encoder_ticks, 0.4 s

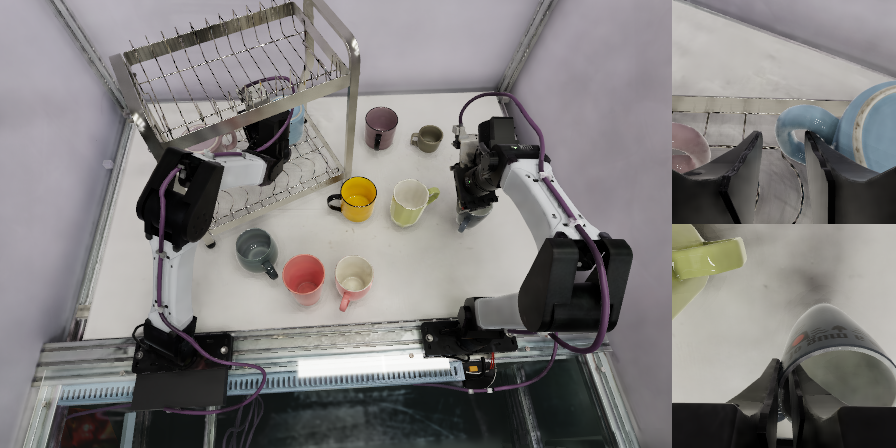R joints -4 77 57 -49 -5 -10, 270 -319 116, 37 5 -93, 11 -99 -1, 8. L joints -28 125 78 30 -51 -16, 549 162 120, 89 41 -18, 42 -91 4, 30. Camera -155 -4 857, 47 -3 -88, -6 -100 0
2005,2930,2698,1492,1996,1939,8,1732,3472,2933,2387,1467,1862,30

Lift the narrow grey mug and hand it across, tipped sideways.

2005,2930,2697,1492,1996,1939,0,1731,3483,2920,2371,1469,1877,31
